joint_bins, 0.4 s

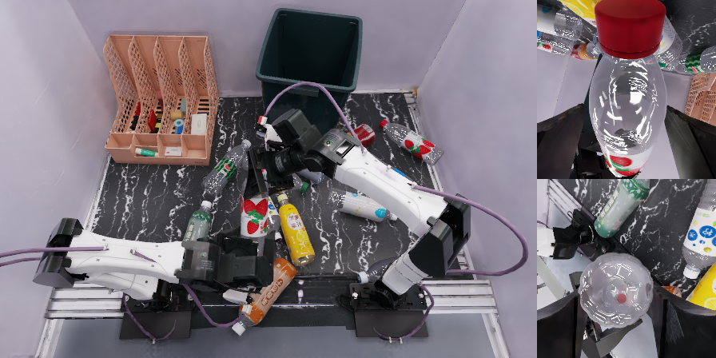R joints 47 91 88 -48 -26 33, 199 45 256, 7 72 -69, 45 -65 -62, 57. L joints -92 68 52 -52 -34 104, 111 47 186, 56 -34 -76, 23 94 -25, 85. Camera -178 13 947, 51 0 -86, 0 -100 0

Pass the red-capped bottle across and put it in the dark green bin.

128 128 128 128 127 128 46 119 126 137 100 124 111 255
